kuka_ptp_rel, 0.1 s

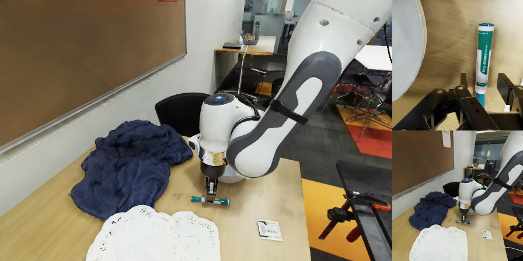R joints -13 47 6 -111 -13 158 -10, 593 -56 40, 0 -1 -100, -22 98 -1, 42. Camera 513 346 566, 26 -79 -56, -95 -32 1

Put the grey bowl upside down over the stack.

PTP_REL {A1 0.94, A2 -3.60, A3 -1.21, A4 -1.87, A5 -0.51, A6 -1.39, A7 1.98}
